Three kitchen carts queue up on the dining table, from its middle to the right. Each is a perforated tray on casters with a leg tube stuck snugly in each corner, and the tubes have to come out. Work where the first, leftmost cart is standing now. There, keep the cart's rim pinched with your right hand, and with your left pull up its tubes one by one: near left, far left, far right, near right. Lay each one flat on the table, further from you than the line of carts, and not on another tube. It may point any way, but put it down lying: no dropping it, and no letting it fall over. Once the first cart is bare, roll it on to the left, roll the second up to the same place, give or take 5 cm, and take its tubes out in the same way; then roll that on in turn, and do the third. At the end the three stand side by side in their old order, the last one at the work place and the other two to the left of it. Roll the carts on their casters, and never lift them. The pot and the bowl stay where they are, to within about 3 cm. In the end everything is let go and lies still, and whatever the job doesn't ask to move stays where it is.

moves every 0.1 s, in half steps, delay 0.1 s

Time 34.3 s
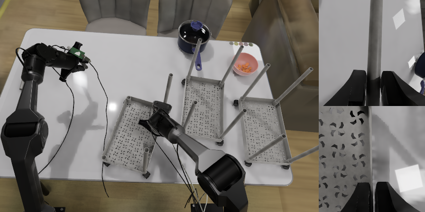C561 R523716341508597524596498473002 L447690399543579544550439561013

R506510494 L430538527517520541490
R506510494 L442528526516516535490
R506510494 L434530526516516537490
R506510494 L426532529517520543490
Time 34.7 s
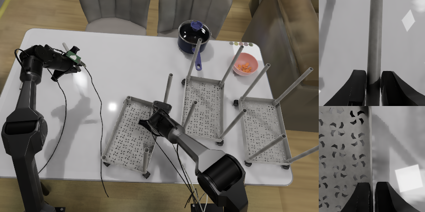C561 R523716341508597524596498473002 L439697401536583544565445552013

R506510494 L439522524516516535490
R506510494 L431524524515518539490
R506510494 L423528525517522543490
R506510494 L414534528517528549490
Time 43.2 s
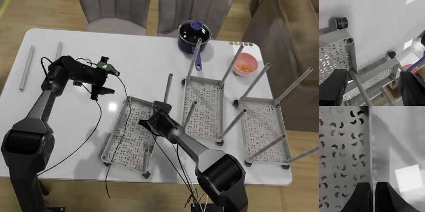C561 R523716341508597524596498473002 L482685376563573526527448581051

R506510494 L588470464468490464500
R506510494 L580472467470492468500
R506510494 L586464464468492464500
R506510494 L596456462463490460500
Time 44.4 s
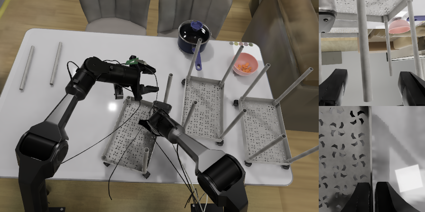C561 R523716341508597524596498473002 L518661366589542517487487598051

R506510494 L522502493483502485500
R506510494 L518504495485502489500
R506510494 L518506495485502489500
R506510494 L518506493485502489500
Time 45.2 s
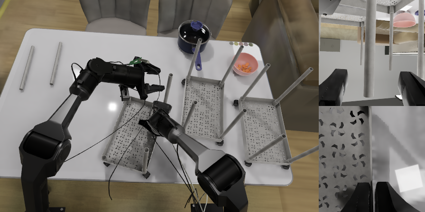C561 R523716341508597524596498473002 L522659366592537515485496599051

R506510494 L500504496
R506510494
R506510494
R506510494
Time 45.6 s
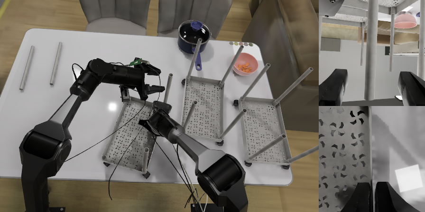C561 R523716341508597524596498473002 L522660366592537515485497599051

R506510494
R506510494
R506510494 L524496504
R506510494 L545494507
R506510494 L542494505
R506510494 L534500506500500502489
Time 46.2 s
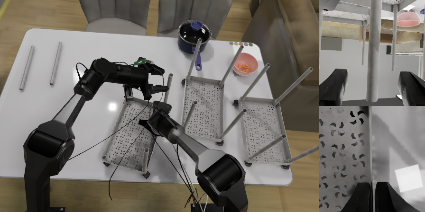C561 R523716341508597524596498473002 L526659365592536513487498599051

R506510494 L527500512502498502489
R506510494 L517498513502498502460
R506510494 L509498509502498500460
R506510494 L501496508502496500475
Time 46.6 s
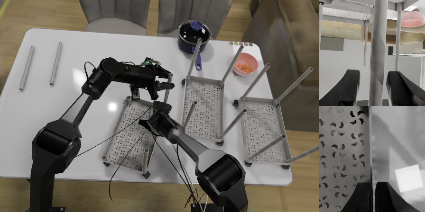C561 R523716341508597524596498473002 L531660366592536512488498599020

R506510494 L498496506502496502488
R506510494 L500496506502498502488
R506510494 L498496506502498500488
R506510494 L498488504
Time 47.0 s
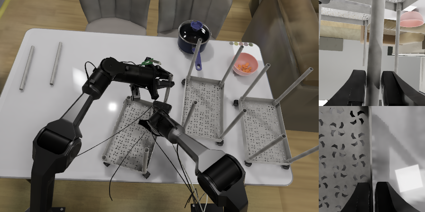C561 R523716341508597524596498473002 L531660366592537512487498599013

R506510494 L498482502
R506510494 L498470502
R506510494 L498460500
R506510494 L498452498
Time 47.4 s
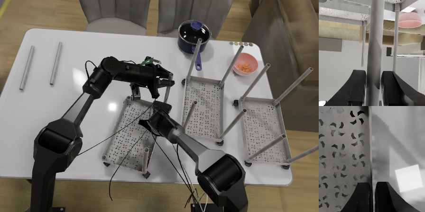C561 R523716341508597524596498473002 L531660367592538513486499599013

R506510494 L496444494
R506510494 L496460496
R506510494 L496480498
R506510494 L496494500
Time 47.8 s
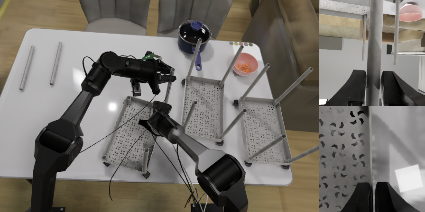C561 R523716341508597524596498473002 L531653367592536513487498599013

R506510494 L496498502
R506510494 L496498502
R506510494 L496498502
R506510494
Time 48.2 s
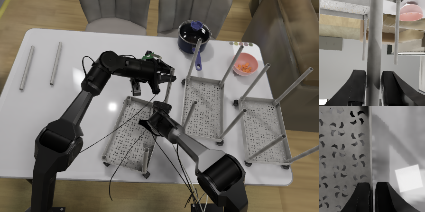C561 R523716341508597524596498473002 L531652367592536513487498599013

R506510494
R506510494
R506510494
R506510494
R506510494
R506510494
R506510494 L492496507516500507490
R506510494 L485492515531502512490
R506510494 L474502526541506519490
R506510494 L464508534546506523490
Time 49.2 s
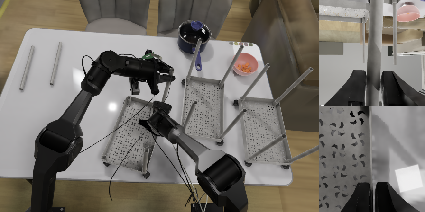C561 R523716341508597524596498473002 L530652367591539515489489599013

R506510494 L455530541544508527490
R506510494 L451548547542508531490
R506510494 L447558550540508533490
R506510494 L445562552540510533490
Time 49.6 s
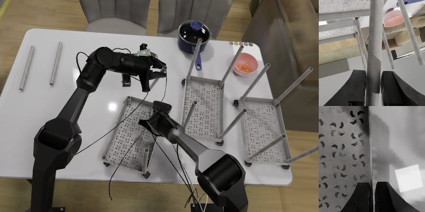C561 R523716341508597524596498473002 L523657373586547520497465594013

R506510494 L458544539530508524490
R506510494 L456544537528508524490
R506510494 L452548539528508526490
R506510494 L458542535526506524490
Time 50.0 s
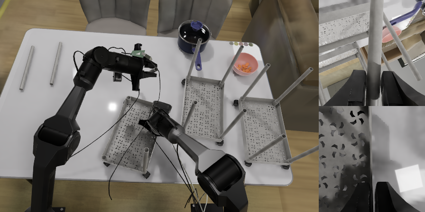C561 R523716341508597524596498473002 L516665378580555523508452587013

R506510494 L450548539526508528490
R506510494 L447554542528508530490
R506510494 L450548537526508528490
R506510494 L444550540526510530490
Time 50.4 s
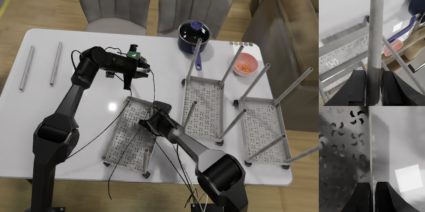C561 R523716341508597524596498473002 L509673383573563526520444580013

R506510494 L441552544526510532490
R506510494 L444548540524510531490
R506510494 L438546538524510531490
R506510494 L434546538524512535490
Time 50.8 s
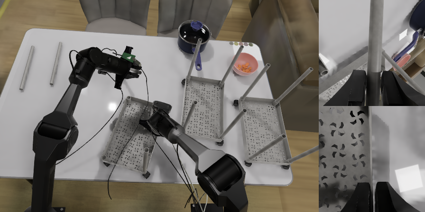C561 R523716341508597524596498473002 L501682388566570529533439572013

R506510494 L440540534522512531490
R506510494 L434544534522514535490
R506510494 L428546535522516537490
R506510494 L434538532522514533490
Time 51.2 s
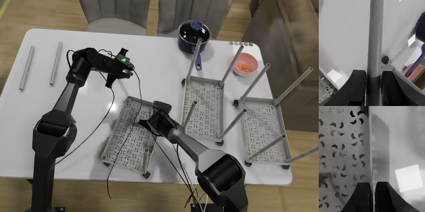C561 R523716341508597524596498473002 L492690392558576531547439564013

R506510494 L430538533520514535490
R506510494 L424540533521516539490
R506510494 L430534531520516535490
R506510494 L426536529518518537490
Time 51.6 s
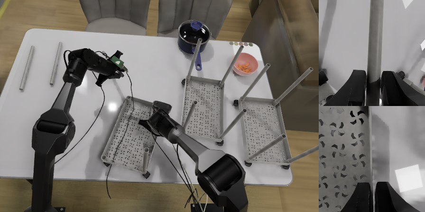C561 R523716341508597524596498473002 L482698396548581532561442555013

R506510494 L420534529521518539490
R506510494 L428528527518516537490
R506510494 L422530527517518539490
R506510494 L416532530519520541490
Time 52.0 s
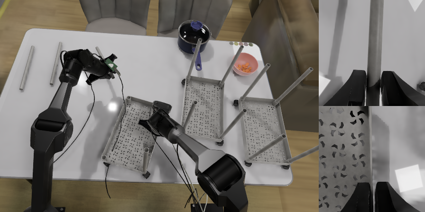C561 R523716341508597524596498473002 L472704399539586533574449545013

R506510494 L423526525516518537490
R506510494 L417524525517520539490
R506510494 L412526528517522541490
R506510494 L424518527516518537490
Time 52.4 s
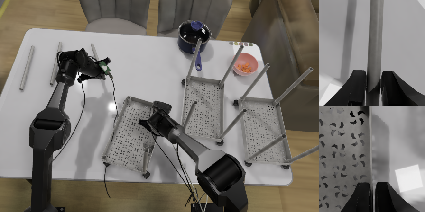C561 R523716341508597524596498473002 L461710401530589534585459534013

R506510494 L418516527517520541490
R506510494 L414516530517522543490
R506510494 L428508529517520539490
R506510494 L426508527514520537490
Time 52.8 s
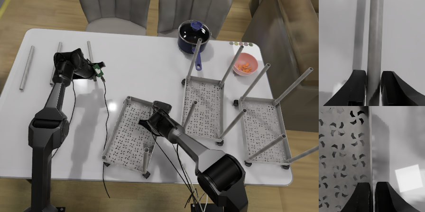C561 R523716341508597524596498473002 L450716403520592534593471522013

R506510494 L429504525514520537490
R506510494 L431502522514520537490
R506510494 L441498520512514531490
R506510494 L447496519512514529490
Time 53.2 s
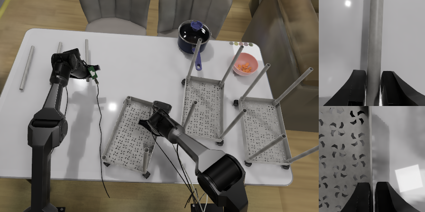C561 R523716341508597524596498473002 L442719405513593536598482512013

R506510494 L451494519512512527490
R506510494 L453492519512512527490
R506510494 L453488521512510527490
R506510494 L455488521512510525490
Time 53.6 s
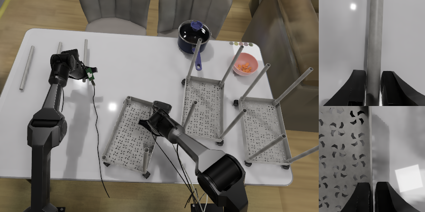C561 R523716341508597524596498473002 L438721406508593536599489506013

R506510494 L457488519512510525490
R506510494 L457488515510510525490
R506510494 L459486515510508523490
R506510494 L465486514509506519490
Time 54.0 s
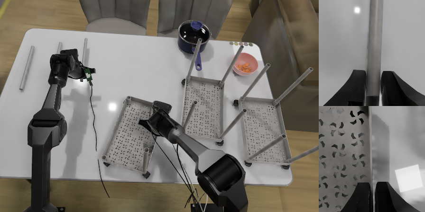C561 R523716341508597524596498473002 L435722407505593537600494501013

R506510494 L469484514509504517490
R506510494 L473482514511502515490
R506510494 L473480516511502515490
R506510494 L475480516511502515490
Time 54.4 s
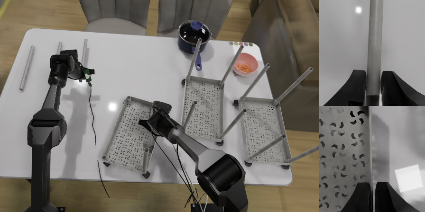C561 R523716341508597524596498473002 L434723407504593537600496500013

R506510494 L477478512509502513490
R506510494 L485480509507502508490
R506510494 L492486505
R506510494 L496492502
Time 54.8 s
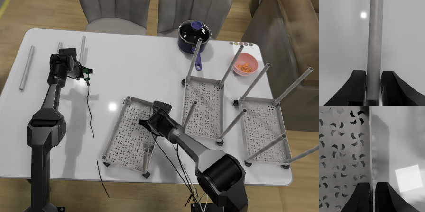C561 R523716341508597524596498473002 L431721408499592540600501499013

R506510494
R506510494
R506510494
R506510494
R506510494 L500520498496500500490
R506510494 L500540496492500501490
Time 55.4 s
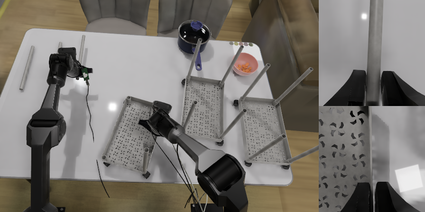C561 R523716341508597524596498473002 L431720409499591540600502498013

R506510494 L499552492490500501490
R506510494 L501562486488500501490
R506510494 L501554486488500501490
R506510494 L501542492492500501490
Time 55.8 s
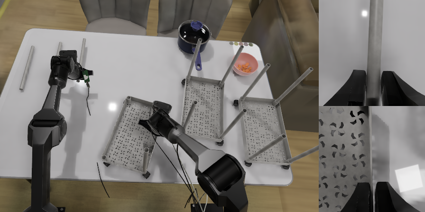C561 R523716341508597524596498473002 L431725408499593538600502498013

R506510494 L502528494494500500490
R506510494 L502520496
R506510494 L504516496496500500514
R506510494 L504514496496500500509
